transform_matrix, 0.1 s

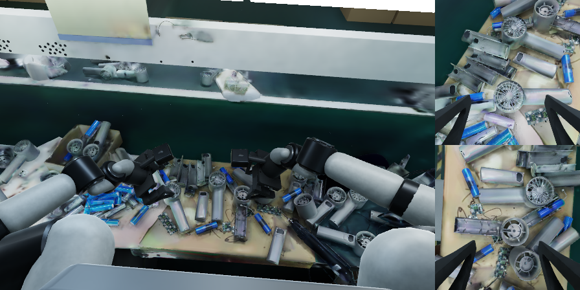R 422 -61 128, 4 45 -89, 100 5 7, 76. L 418 173 118, 38 -56 -73, -88 -46 -10, 89. Camera -24 10 758, 68 3 -73, 8 -100 3
right matrix: -0.076 0.996 0.042 0.422 0.893 0.049 0.447 -0.061 0.443 0.071 -0.894 0.128; gripper: 0.076
left matrix: 0.283 -0.882 0.378 0.418 -0.685 -0.461 -0.564 0.173 0.671 -0.099 -0.735 0.118; gripper: 0.089

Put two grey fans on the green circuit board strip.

right matrix: -0.093 0.995 0.040 0.442 0.847 0.058 0.528 -0.036 0.523 0.083 -0.848 0.125
left matrix: 0.281 -0.883 0.377 0.418 -0.686 -0.459 -0.564 0.173 0.671 -0.100 -0.735 0.118
